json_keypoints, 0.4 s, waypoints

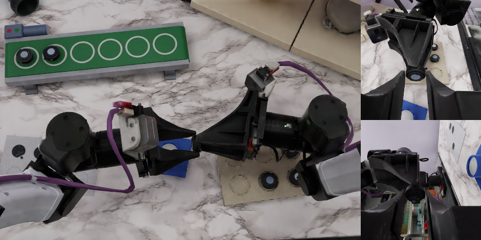R 263 -25 131, 16 99 -2, -2 -1 -100, 30. L 251 -1 140, 18 -98 0, -98 -18 0, 28. Camera 23 18 853, 35 0 -94, 3 -100 1
{"right": {"points": [244.2, -143.2, 133.1, 263.5, -24.4, 156.1, 262.3, -25.0, 106.2]}, "left": {"points": [229.4, 116.8, 140.6, 227.7, -5.6, 140.0, 275.1, 3.3, 140.0]}}

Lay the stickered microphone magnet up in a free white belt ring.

{"right": {"points": [244.2, -143.2, 133.0, 263.7, -24.3, 163.3, 262.1, -25.1, 99.0]}, "left": {"points": [229.2, 116.8, 140.7, 241.6, -3.0, 140.0, 261.2, 0.7, 140.0]}}
